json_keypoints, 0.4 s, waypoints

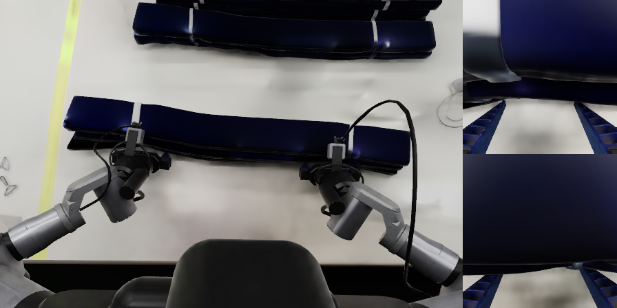R 364 -287 38, 61 -1 -80, -2 -100 0, 103. L 400 249 38, 60 -8 -79, -12 -99 0, 102. Camera 159 -9 1003, 24 0 -97, 1 -100 0
{"right": {"points": [291.0, -285.7, 133.4, 364.9, -225.2, 38.2, 362.5, -348.3, 37.7]}, "left": {"points": [328.0, 258.3, 133.2, 393.0, 188.4, 38.1, 408.0, 309.7, 37.8]}}

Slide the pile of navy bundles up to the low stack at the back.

{"right": {"points": [340.4, -287.5, 131.8, 418.7, -227.3, 39.8, 415.6, -350.7, 39.1]}, "left": {"points": [375.7, 257.4, 131.4, 445.2, 187.4, 39.3, 459.7, 309.9, 39.8]}}
